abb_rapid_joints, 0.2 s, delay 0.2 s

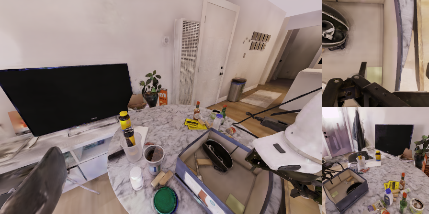R joints 22 -15 21 -170 -12 147 -33, 226 157 164, 1 -26 -96, -100 8 -4, 89. Camera 331 530 531, 65 -61 -44, -70 -72 -3
MoveAbsJ [22.1,-15.4,21.3,-170.3,-12.0,146.8,-32.6], vmax, fine, tool0;
g_MoveTo 88.6;

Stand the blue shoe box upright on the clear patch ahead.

MoveAbsJ [11.0,2.3,22.0,-167.9,-39.7,158.2,-13.6], vmax, fine, tool0;
